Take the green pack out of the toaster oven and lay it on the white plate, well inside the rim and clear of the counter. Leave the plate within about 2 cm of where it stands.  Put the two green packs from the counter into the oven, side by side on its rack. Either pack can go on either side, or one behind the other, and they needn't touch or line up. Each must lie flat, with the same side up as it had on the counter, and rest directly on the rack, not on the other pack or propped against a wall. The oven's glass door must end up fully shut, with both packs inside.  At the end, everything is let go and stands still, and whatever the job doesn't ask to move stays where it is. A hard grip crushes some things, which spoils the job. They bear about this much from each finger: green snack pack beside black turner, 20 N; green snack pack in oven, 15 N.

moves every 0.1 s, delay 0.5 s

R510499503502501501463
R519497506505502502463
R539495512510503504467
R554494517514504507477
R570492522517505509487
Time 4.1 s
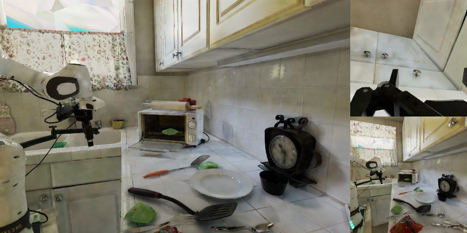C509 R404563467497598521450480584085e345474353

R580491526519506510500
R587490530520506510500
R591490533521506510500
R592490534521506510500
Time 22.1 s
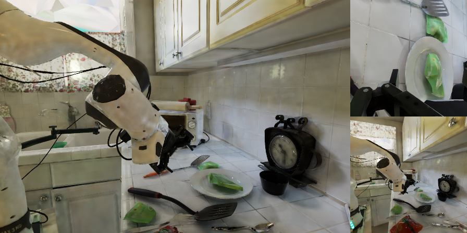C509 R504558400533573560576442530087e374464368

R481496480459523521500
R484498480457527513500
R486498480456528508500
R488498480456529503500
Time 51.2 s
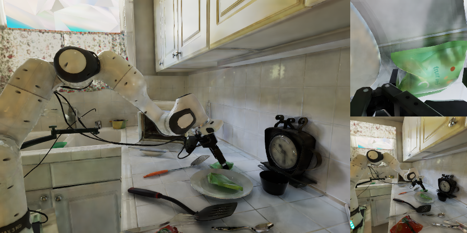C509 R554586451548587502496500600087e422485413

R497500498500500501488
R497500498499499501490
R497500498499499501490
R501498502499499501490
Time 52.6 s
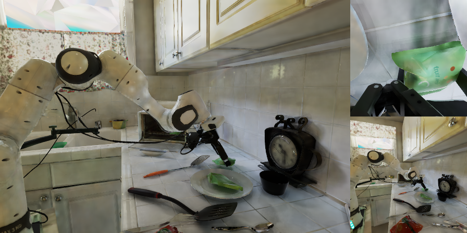C509 R558581455549587503495499600071e423486413

R441483523505479502490
R429483526507475501490
R421482527508472500490
R417481526508471499490
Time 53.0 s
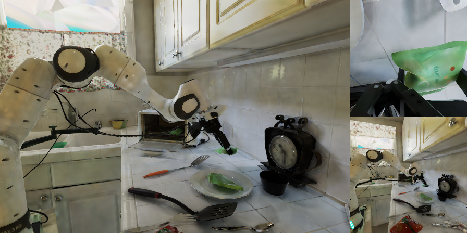C509 R557568459550586507489498599071e420482411

R416481525507470498490
R417481525508471496490
R418482525508471494490
R422484525509472491490
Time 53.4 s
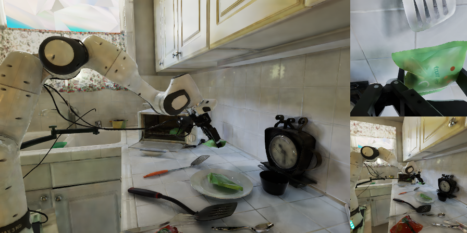C509 R543565469545586523469491595071e413476405

R426486525510474489490
R431488525511475487490
R434489526512476485490
R438490528513478483490
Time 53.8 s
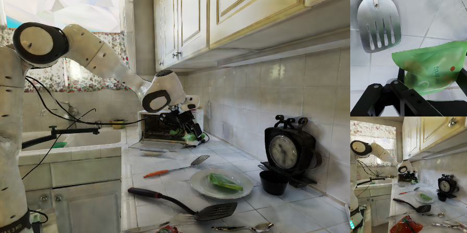C509 R519559480535582544441483579071e401469398

R440490530514479482490
R442490531515479481490
R443490532515479481490
R451491532514481483490
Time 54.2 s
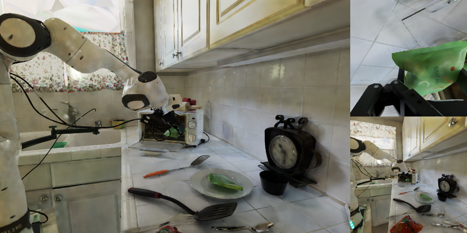C509 R495555492528570566418481554071e390465394

R458493530513484485490
R473499533510488488490
R485505536508492491490
R496509534504495495490
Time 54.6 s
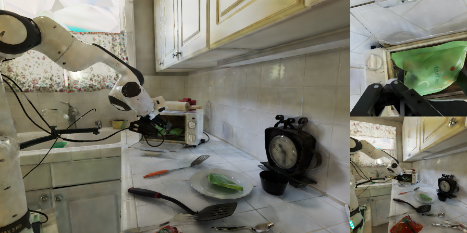C509 R480553502524556580407489536071e385464393

R504511531502497497490
R508508524
R508505516
R507502510
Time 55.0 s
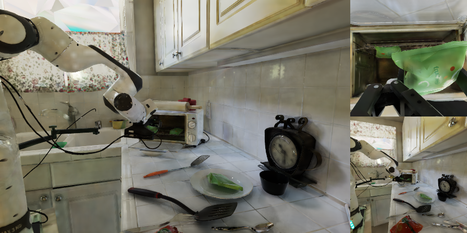C509 R469552511519543588402498522071e385464393

R505500507
R504499506
R503500505
R503501505
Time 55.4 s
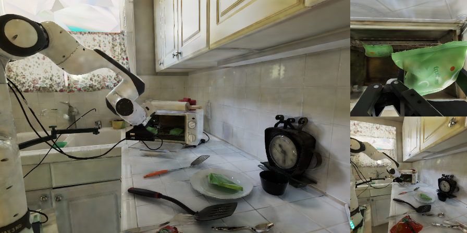C509 R469555518517542589402500519071e388465397

R502502503
R503501501
R502501500
hold
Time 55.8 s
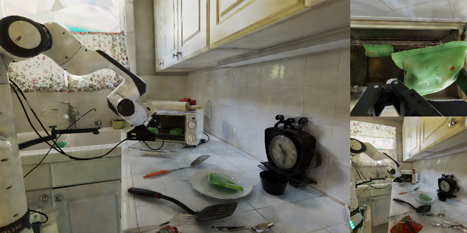C509 R469555519517541590402500519071e389465398

hold
hold
hold
R502501508
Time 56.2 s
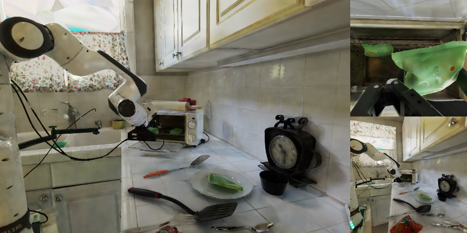C509 R470555520517541590402500519071e390465398

R504503518501500500490
R508507534502500500490
R511511547502500500490
R514514554502500500490
R516515558
R517512555
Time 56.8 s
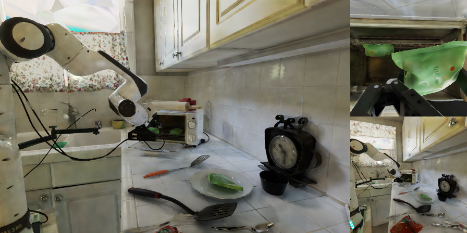C509 R470555522517540590402500519071e392466401

R517508552
R515505543
R513504535
R510506526498502500490
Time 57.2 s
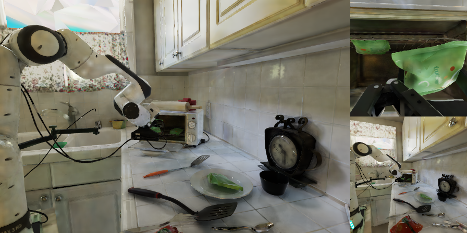C509 R472557534516537592402499518071e397470407

R509508520497502501490
R507509516495501501490
R506510514494501502490
R505510513493501503490
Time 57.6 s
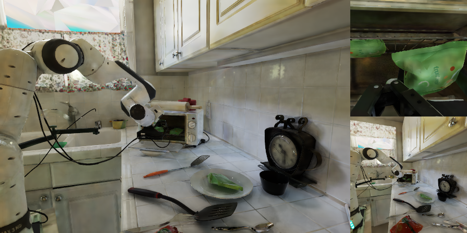C509 R475559547516537592402500518071e403475416

R504510513493501503490
R504508512494501503490
R504507511495501503490
R504505508497502502490
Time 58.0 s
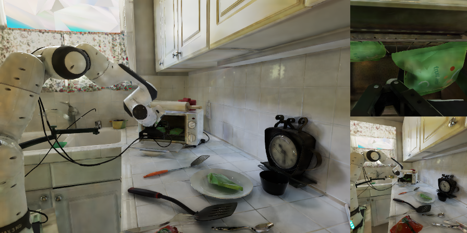C509 R477562552517539590402501518071e406479420

R503505505497502502490
R502504502498501502514
R502504501498501502513
R502504500498501502513
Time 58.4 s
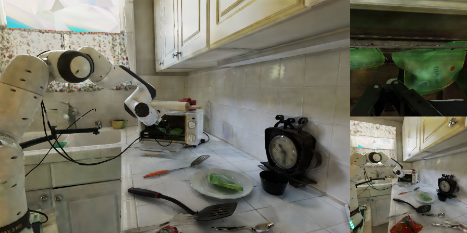C509 R478564555516545588402501518071e407481423

R502502501
hold
hold
hold
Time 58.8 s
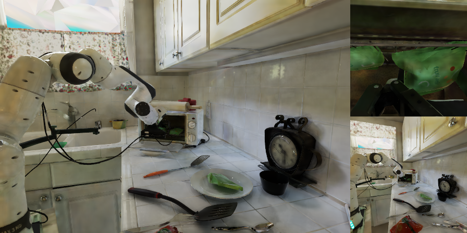C509 R478565556516545588402501518080e407482424

R501499499
R501500498
hold
hold
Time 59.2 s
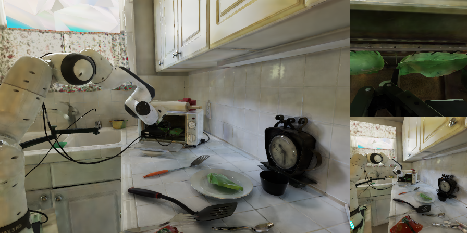C509 R478565557517547587402500519084e408483425

hold
hold
hold
hold
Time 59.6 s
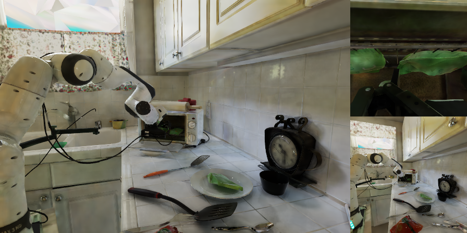C509 R479565556517547587402499519084e408483425

hold
R498497491501500499500
R496494483502500499500
R494490472503500499500
R491484462503499499500
R486476448503498499500
R482471436502498500500
R477470427500499500500
R472470421498500501500
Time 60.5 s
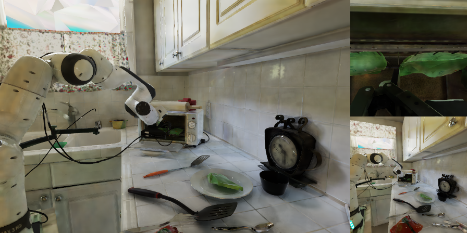C509 R479565553518547586402500520084e407480422

R467475426495502502500
R464480432493503503500
R467486446493504504500
R474492457494504503500
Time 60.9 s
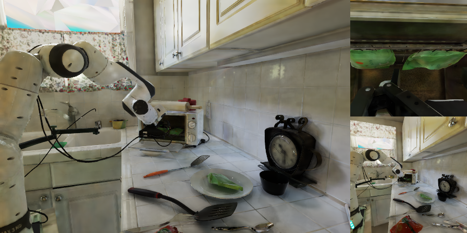C509 R478561541518547586402500521084e402474414

R481496472496503502500
R486499483498502502500
R491500490
R493500493
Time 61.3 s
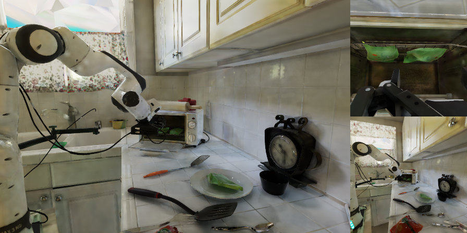C509 R472555523520552583403501523084e392467402

R494499495
R495498495
R495497496
R497497496
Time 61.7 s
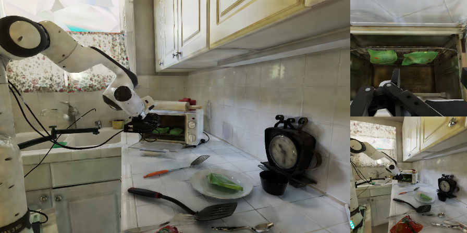C509 R468554517521555581403500525084e386465397

R498498497
R500499498
hold
R502501500
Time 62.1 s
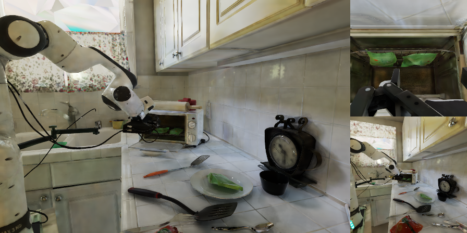C509 R467554517521556580403500526084e385464397

R501501501
R501501502
R500501502
R501501502
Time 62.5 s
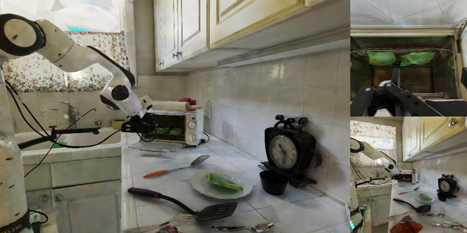C509 R467553516521556580403500526084e384464396

R501501502
R501501501
R501501501
R494506495498500500460
R487511489497500501460
R473520476494501502460
R461525464492502502460
R451527455490502502460
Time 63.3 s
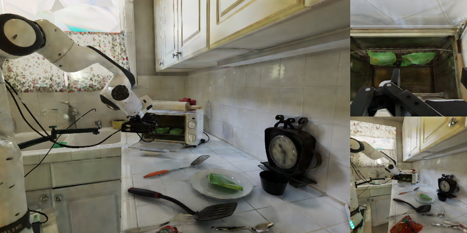C509 R467553516521556580403500526082e384464396

R445526450489502502460
R450526453490502501460
R457527457491502501470
R471533467492502501480
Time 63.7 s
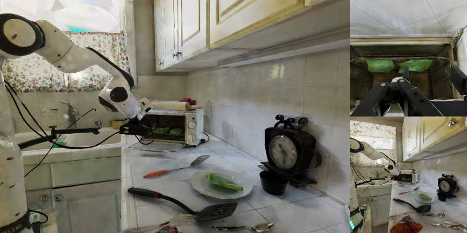C509 R461561511520561577404499526044e381464393

R482539475493502501490
R491539485494502501500
R498537492495501500500
R504527505496500499500
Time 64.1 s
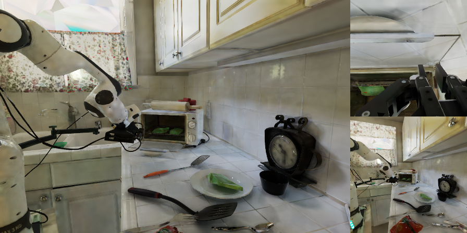C509 R447570499519569570404499527005e376463389

R509518516497500499500
R514508526
R515503531
R513495525500501498500
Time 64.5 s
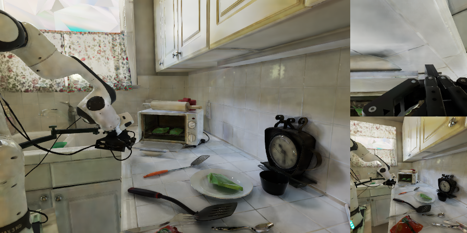C509 R442580494518573566404498528000e376463390

R511489519501501498500
R509481513502501498500
R508471513504501498500
R508460515505501497500
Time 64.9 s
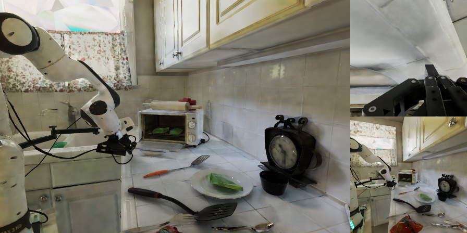C509 R444584499517574565404498528000e381464395

R508449518507501497500
R508439521509501496500
R506435523510501496500
R506433528511501497500
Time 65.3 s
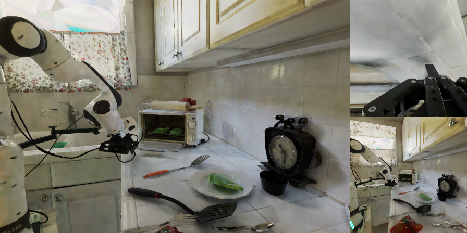C509 R445584500518575564404499528000e382464397

R507434532511500497500
R508438537511500497500
R509442540511500498500
R509449544510499498500
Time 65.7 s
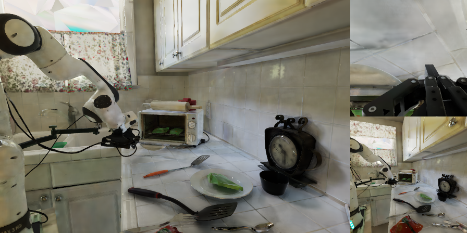C509 R447574503520572566404500528000e379463394

R510454546510499498500
R511462548510499498500
R512468549509500498500
R512475546508500498500
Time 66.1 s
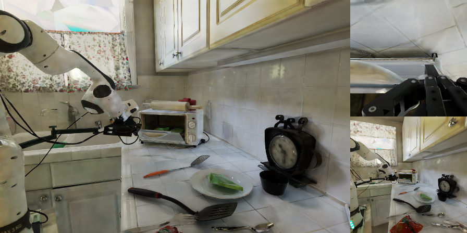C509 R450559511523566572404501529000e377463391

R512481543507500498500
R511485540506500498500
R511488539506500498500
R510490534504500498500
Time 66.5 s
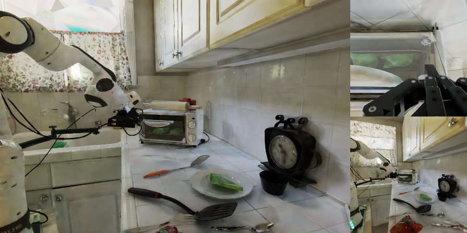C509 R452548522523559577404500529000e379463394

R508492530503500498500
R507494526502500498500
R506495523
R506496521
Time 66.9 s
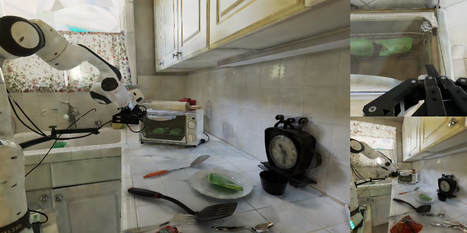C509 R454545529523556580404499529000e382464398

R505496519
R504497516
R504497513
R503497511
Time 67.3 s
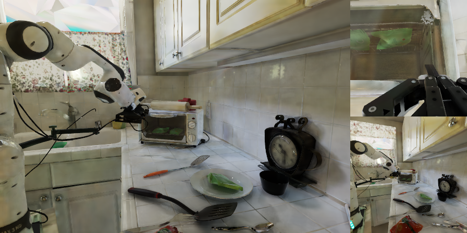C509 R456544535523554581404498529000e386466402

R502497509
R502497508
R502497508
R502497507
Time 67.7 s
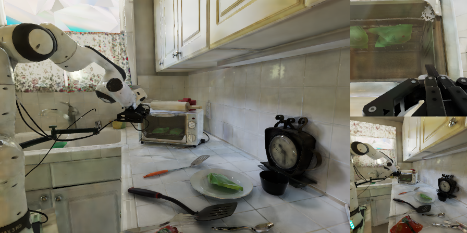C509 R457544538523554581404498528000e387466404

R502498506
R502498504
R502498504
R502498504
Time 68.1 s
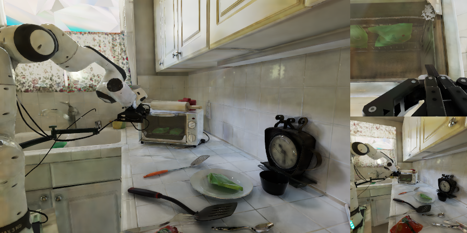C509 R457544538524554581404499529000e387466404

R502498504
R502498504
R502498504
R502498504
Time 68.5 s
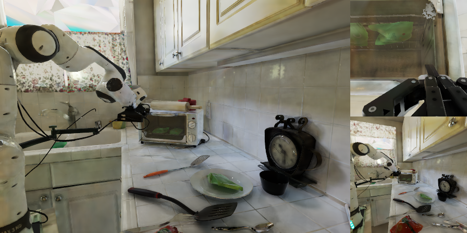C509 R457544539524554581404501529000e387466404

R502498504
R502498504
R502498504
R498497493
R495496482
R489491463499500501540
R483487444497500502540
R478485431494500503540
R472485425493500505540
R473491431494500506540
R475497439494500506540
R482505453496500506540
R487509466497500506536
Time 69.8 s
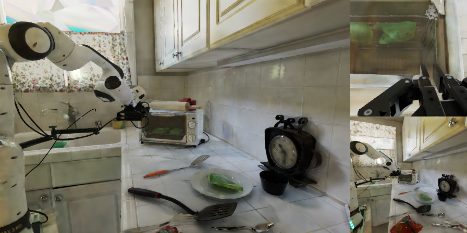C509 R456539530526556579404504529027e381464397

R491511475497500505527
R493512480498500505517
R494511482498500505508
R494510483498500505500
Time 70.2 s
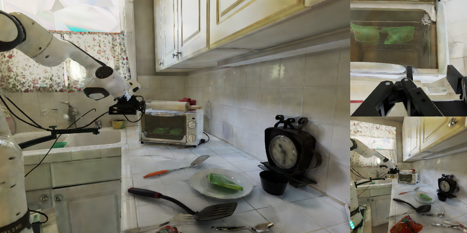C509 R451534519525559577404504529065e372463388

R495506485499500504500
R496502489
R497500494
R498499498
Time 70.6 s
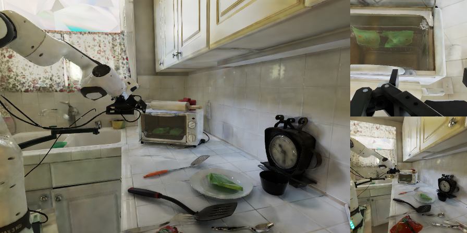C509 R451535517524560576404503528087e370463385

hold
R501501502
R501501503
R501501503
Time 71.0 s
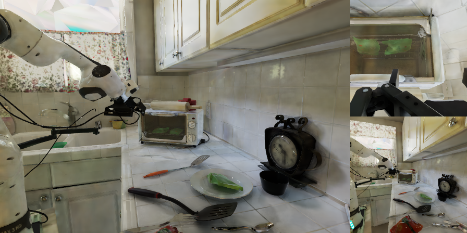C509 R449537513523562576404500529087e368463383

R501501503
R501501503
R501501503
R501501503
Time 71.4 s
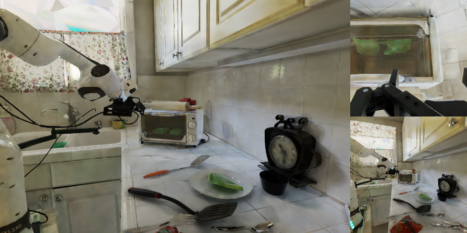C509 R449537513522562576404500529087e367463382

R501500503
R501499503
R501498503
R501498502
R501499502
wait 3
